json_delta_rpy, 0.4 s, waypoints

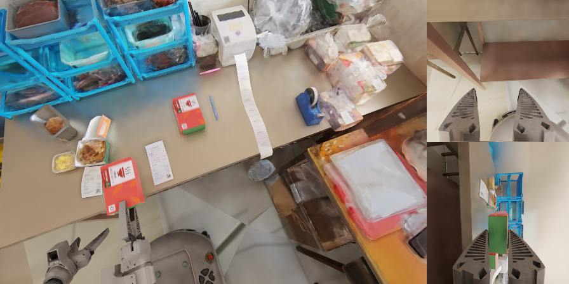R 484 -72 95, 99 6 -12, 12 1 99, 54. L 454 213 -175, 52 -2 -85, -2 -100 2, 119. Base. Camera 384 -345 725, 35 -11 -93, -31 -95 0

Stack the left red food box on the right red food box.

{"right": {"position": {"x": 85.4, "y": -117.1, "z": 18.6}, "rotation": {"roll": 0.1, "pitch": 0.5, "yaw": -1.1}, "grip": 0.40}, "left": {"position": {"x": 0.1, "y": 0.0, "z": -0.2}}, "base": {"forward": -0.2, "left": 0.1, "turn_left": 0.0}}
